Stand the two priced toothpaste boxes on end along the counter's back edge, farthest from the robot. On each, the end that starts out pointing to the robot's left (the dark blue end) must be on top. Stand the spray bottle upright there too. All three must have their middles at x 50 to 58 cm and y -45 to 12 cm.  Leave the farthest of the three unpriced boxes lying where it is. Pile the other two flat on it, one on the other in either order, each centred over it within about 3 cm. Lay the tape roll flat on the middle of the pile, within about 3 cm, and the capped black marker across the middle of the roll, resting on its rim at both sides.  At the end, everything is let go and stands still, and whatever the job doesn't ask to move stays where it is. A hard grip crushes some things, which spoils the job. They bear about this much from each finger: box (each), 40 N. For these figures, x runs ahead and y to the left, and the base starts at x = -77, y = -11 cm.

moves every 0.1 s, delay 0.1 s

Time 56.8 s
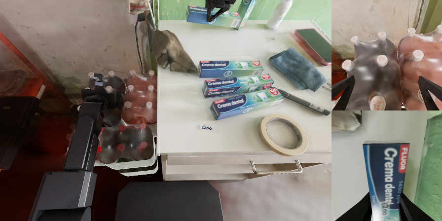C560 R539569385480595524500475597035e583505312 L439632352491553584599515502099e434608234

R494466502508509531500
R495470503508510531500
R494477501507511531500
R493478502507511531500
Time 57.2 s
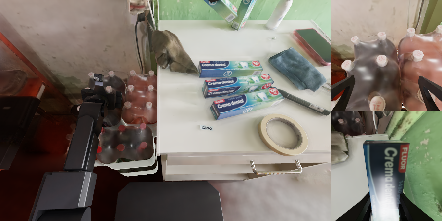C560 R538556389449575542530470590035e601509306 L439632352491553584599515502099e434608234

R493483504507510530500
R494487507507511530500
R497501511506512530500
R500510515506513531500
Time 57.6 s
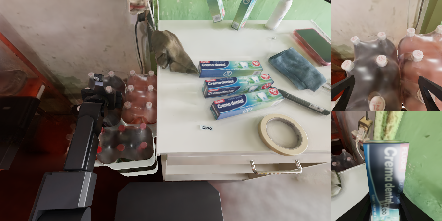C560 R536552395431538562560482578035e610523301 L439632352491553584599515502099e434608234

R504514517507513529500
R506510519510513528500
R504507514508508519500
R500509508505504510500
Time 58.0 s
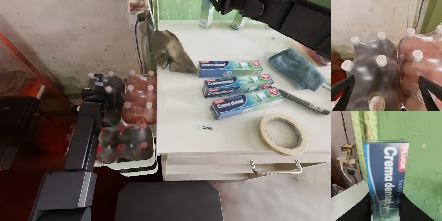C560 R539558400434508575575498566035e610536299 L439632352491553584599515502099e434608234

R501505505503502504500
R501502504e496499503
R500501504502500501500
R499501503
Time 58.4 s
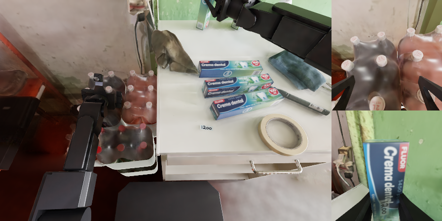C560 R539560401435500576576500565035e608540300 L439632352491553584599515502099e434608234

R500501503
R499499503
R500499503
R499499503
R500499503
R500501502
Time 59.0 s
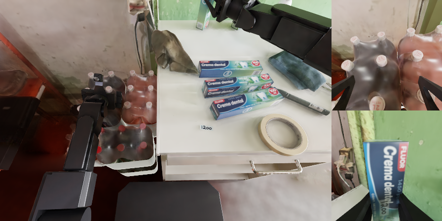C560 R539560401435498576576500565034e608540300 L439632352491553584599515502099e434608234

hold
hold
hold
hold
R501500501500501500537
